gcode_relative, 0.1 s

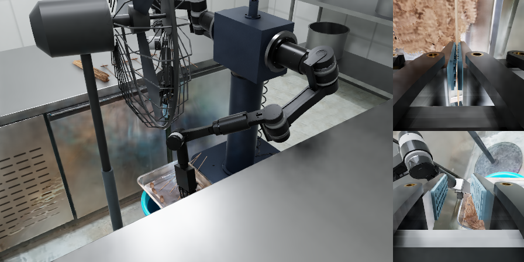R 417 -30 741, 40 68 -61, 31 -73 -61, 28. L 461 208 390, 5 27 -96, -7 96 27, 1. Camera 1024 1099 1522, -46 -69 -56, -83 56 0

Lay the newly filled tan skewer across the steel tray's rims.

T1 G91 G1 X0.0 Y0.0 Z0.0 A0.0 B0.0 C0.0 S29.4
T2 G91 G1 X0.1 Y0.1 Z-0.9 A0.0 B0.0 C0.0 S0.0
